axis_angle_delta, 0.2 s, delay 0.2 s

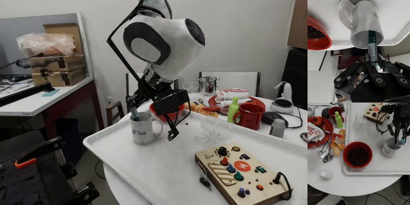R 468 124 142, -10 69 -72, -99 -10 4, 23. Camera 155 -369 396, 59 71 -39, 75 -66 -7

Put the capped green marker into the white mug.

position: 1.3 -0.2 -1.7; rotation: -0.07 -1.00 -0.05 2.2; gripper: 0.0
